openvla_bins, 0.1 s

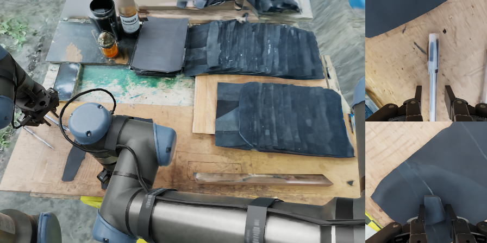R -161 140 739, 2 45 89, 67 -67 33, 27. L -422 -9 824, 2 46 89, -55 75 -37, 30. Camera 736, -2 -46 -89

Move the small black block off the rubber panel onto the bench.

128 128 128 128 128 128 1 128 127 126 127 128 128 88
